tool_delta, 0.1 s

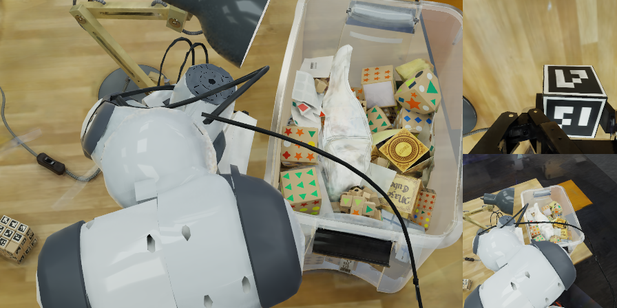R -108 1119 569, -23 97 6, -19 2 -98, 58. Camera 1237, 0 87 49, 100 0 0

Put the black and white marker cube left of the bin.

R509495551500498500460
